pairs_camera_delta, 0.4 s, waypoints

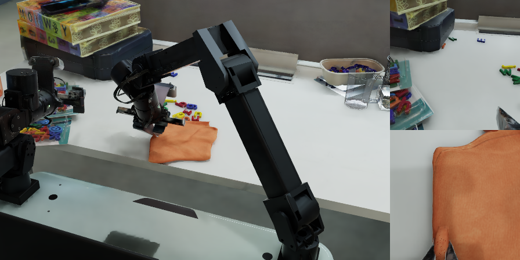R -99 6 1255, 11 50 86, 95 20 -23, 9. L -312 -93 1200, 26 -33 91, 96 11 -24, 88. Camera 673, 1 -86 -52

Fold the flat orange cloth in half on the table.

R: position x=+1 y=-7 z=-6 rotation rx=-0.4 ry=+0.0 rz=+0.1 grip=-9 | L: position x=+0 y=+0 z=+0
